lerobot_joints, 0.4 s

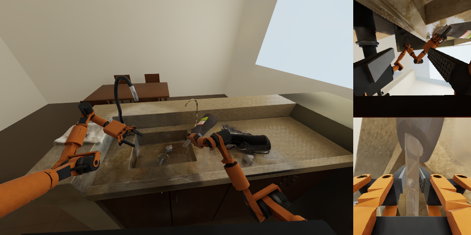R joints 137 -92 -113 -87 5 83 73, 632 -108 211, 74 14 -66, -45 -63 -63, 21. L joints -142 -88 82 -53 -76 122 -93, 508 197 336, -36 -89 -28, 91 -40 10, 67. Torso joints 90. Base. Camera 53 0 792, 83 -2 -56, -3 -100 -1
{"right_j1.pos": 136.7, "right_j2.pos": -91.6, "right_j3.pos": -113.3, "right_j4.pos": -86.9, "right_j5.pos": 5.5, "right_j6.pos": 83.0, "right_j7.pos": 73.1, "right_grip.pos": 29, "left_j1.pos": -142.2, "left_j2.pos": -87.8, "left_j3.pos": 82.4, "left_j4.pos": -53.5, "left_j5.pos": -75.5, "left_j6.pos": 122.1, "left_j7.pos": -92.6, "left_grip.pos": 92, "t1.pos": 90.1, "forward.pos": 0.0, "left.pos": 0.0, "turn_left.pos": 0.0}

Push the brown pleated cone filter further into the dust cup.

{"right_j1.pos": 143.3, "right_j2.pos": -94.0, "right_j3.pos": -113.3, "right_j4.pos": -78.2, "right_j5.pos": 7.3, "right_j6.pos": 91.5, "right_j7.pos": 67.0, "right_grip.pos": 0, "left_j1.pos": -142.2, "left_j2.pos": -87.8, "left_j3.pos": 82.4, "left_j4.pos": -53.5, "left_j5.pos": -75.5, "left_j6.pos": 122.1, "left_j7.pos": -92.6, "left_grip.pos": 90, "t1.pos": 90.1, "forward.pos": 0.0, "left.pos": 0.0, "turn_left.pos": 0.0}
